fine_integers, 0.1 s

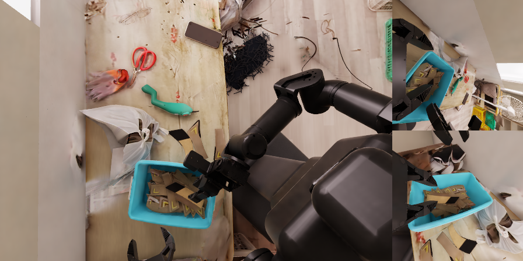R 222 255 210, 6 62 -78, 28 -76 -58, 44. L 256 440 293, 74 -30 -59, -38 -93 0, 94. Camera 338 124 1190, 3 -3 -100, -72 -70 0
22249,25452,21003,-24597,-3239,-1967,4431,25605,43971,29277,26098,-5139,13173,9440

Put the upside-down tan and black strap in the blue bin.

22365,24716,23176,-24545,-3220,-2041,4471,25605,43971,29277,26098,-5139,13173,9440
